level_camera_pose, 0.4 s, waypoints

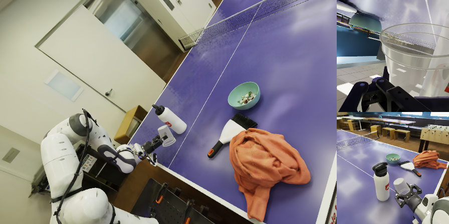R -565 598 828, 92 19 34, -38 29 88, 77. Camera 718, -41 45 79, 74 68 0
R359649457592519534462529588077

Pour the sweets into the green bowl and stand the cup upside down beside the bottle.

R344651467593517533463523590036
